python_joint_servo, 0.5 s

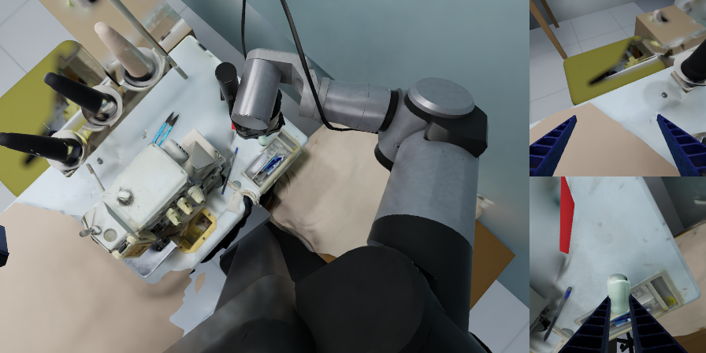R joints -27 -60 36 -106 -60 83 -27, 286 -295 47, 0 0 -100, -39 -92 0, 25. L joints -3 29 24 -126 46 74 103, 437 331 230, 78 -19 -60, -26 -97 -3, 103. Camera 169 -201 727, 2 -4 -100, -60 -80 2
right.servo_j([-0.477, -1.047, 0.630, -1.848, -1.055, 1.454, -0.478])
right.gripper.move(0.025)
left.servo_j([-0.051, 0.514, 0.420, -2.191, 0.808, 1.298, 1.791])
left.gripper.move(0.103)

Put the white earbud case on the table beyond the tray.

right.servo_j([-0.531, -1.068, 0.656, -1.766, -1.097, 1.436, -0.754])
right.gripper.move(0.000)
